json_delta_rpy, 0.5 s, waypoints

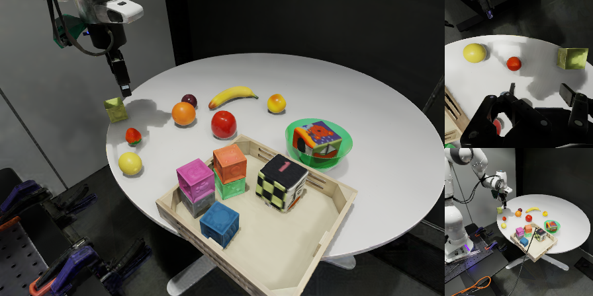R 496 154 148, 0 2 -100, 39 92 2, 79. Camera 210 -436 461, 56 50 -66, 64 -77 -2

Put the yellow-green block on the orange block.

{"arm": {"position": {"x": 10.0, "y": 120.9, "z": -47.3}, "rotation": {"roll": -1.0, "pitch": -0.4, "yaw": 0.7}}}
